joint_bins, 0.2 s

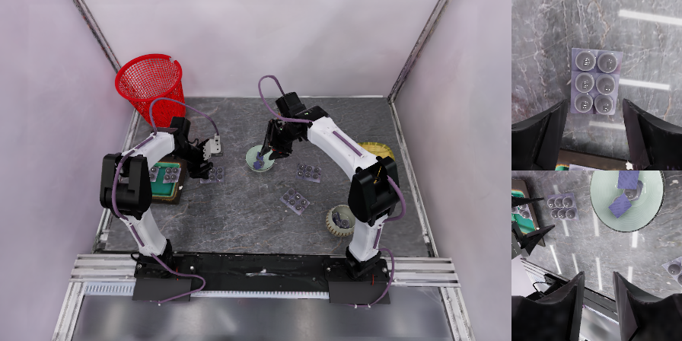R joints 30 106 95 -50 -17 41, 338 -23 174, 25 49 -84, -5 -85 -52, 33. L joints -6 105 70 -45 33 72, 348 201 56, 9 -56 -82, -99 -16 0, 62. Camera -170 -23 956, 49 4 -87, 2 -100 -4

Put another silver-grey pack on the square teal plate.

133 155 165 124 125 143 99 128 128 128 128 128 128 185
